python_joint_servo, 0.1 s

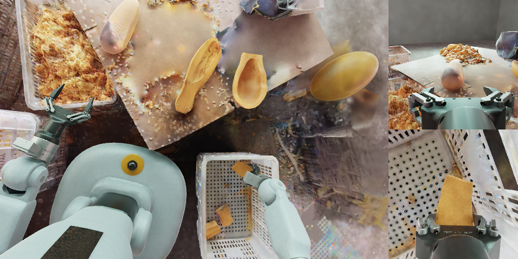R joints -34 13 -55 77 7 -7 -28, 281 -556 150, 10 -3 -99, 98 -19 11, 71. L joints 104 -78 -33 -128 -11 13 4, 423 212 446, 96 -13 -25, -13 -99 1, 102. Camera 344 -112 1162, 7 -12 -99, 26 -96 14
right.servo_j([-0.594, 0.223, -0.956, 1.349, 0.119, -0.118, -0.496])
right.gripper.move(0.071)
left.servo_j([1.813, -1.369, -0.584, -2.235, -0.193, 0.230, 0.065])
left.gripper.move(0.102)

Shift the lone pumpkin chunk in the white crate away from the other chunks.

right.servo_j([-0.582, 0.237, -0.955, 1.316, 0.095, -0.086, -0.513])
right.gripper.move(0.029)
